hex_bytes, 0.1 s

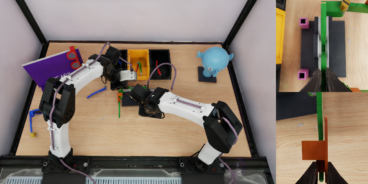R 63 873 394, -1 96 27, 100 3 -9, 11. L -47 852 520, 50 86 3, 5 0 -100, 7. Camera 964, 1 87 50, 100 -1 0

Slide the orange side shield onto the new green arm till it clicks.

84680C7FF8168147C9FFF800800800800800800FB5
